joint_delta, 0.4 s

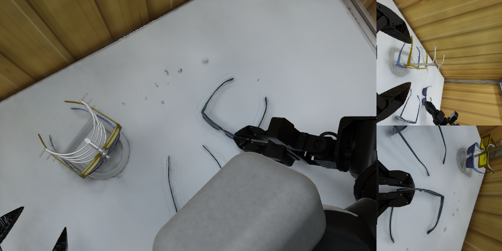R joints 43 -58 14 -132 -30 20 -6, 239 -166 40, 54 46 -70, 63 -78 -2, 5. L joints 45 22 36 -120 25 -3 -69, 280 286 221, 57 -78 -25, -81 -58 -6, 91. Camera 159 23 1115, 15 -9 -98, -49 -87 0

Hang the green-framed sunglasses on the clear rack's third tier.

R576440407414438528469495 L500500500500500500500501
